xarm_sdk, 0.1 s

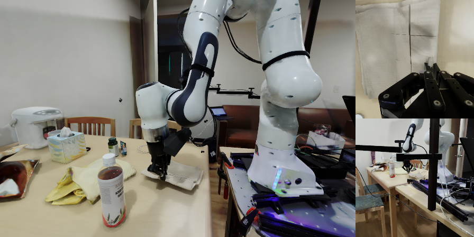R 392 56 53, -10 -13 -99, 28 95 -15, 9. Camera 272 508 390, 15 -96 -23, -99 -15 1
arm.set_servo_cartesian([392.1, 56.3, 53.5, -171.4, -3.3, 162.9])
arm.set_gripper_position(90)

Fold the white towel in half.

arm.set_servo_cartesian([374.4, 10.2, 107.0, -184.3, -0.2, 165.7])
arm.set_gripper_position(0)
